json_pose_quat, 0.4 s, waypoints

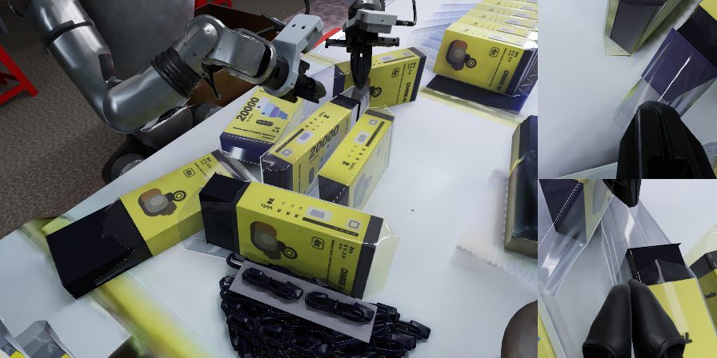R 285 102 119, 25 77 -59, 97 -19 16, 0. L 311 192 100, 39 -59 -71, -73 -67 16, 0. Camera 567 -354 446, -48 53 -70, 78 63 -5
{"right": {"position": [0.285, 0.102, 0.119], "rotation": [0.227, -0.667, -0.593, -0.391], "gripper": 0.000}, "left": {"position": [0.311, 0.192, 0.100], "rotation": [0.219, 0.857, -0.345, 0.314], "gripper": 0.000}}

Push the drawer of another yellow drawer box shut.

{"right": {"position": [0.307, 0.079, 0.128], "rotation": [0.230, -0.671, -0.586, -0.392]}, "left": {"position": [0.317, 0.174, 0.088], "rotation": [0.221, 0.845, -0.370, 0.316]}}
